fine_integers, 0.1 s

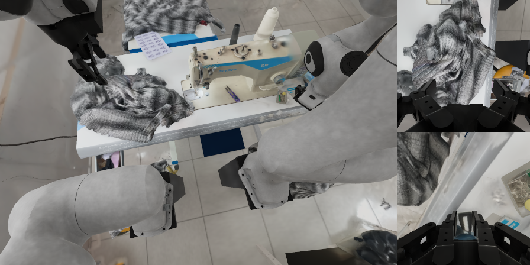R 261 -526 22, 16 -27 -95, 85 53 -1, 22. L 340 234 320, 3 0 -100, -100 -1 -3, 85. Camera -6 34 660, 31 -6 -95, -20 -98 0
26107,-52555,2209,13837,25034,-2303,2227,34036,23447,31985,-22212,21998,-347,8493

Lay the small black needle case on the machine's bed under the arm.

26268,-51847,3037,13836,24978,-2143,8,34034,23446,31984,-22211,22000,-346,8491
